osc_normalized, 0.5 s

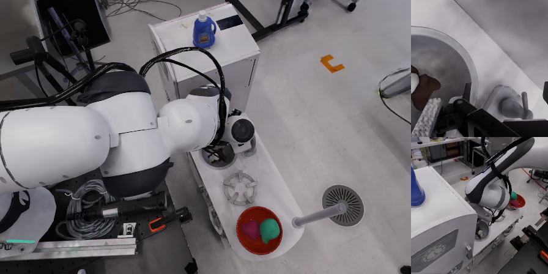R 631 197 69, 11 47 -88, 65 63 42, 83. Camera 379 -239 1046, 14 39 -91, 94 -34 0

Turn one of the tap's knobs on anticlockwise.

[0.009, 0.004, -0.092, 0.000, 0.000, 0.000, -0.90]
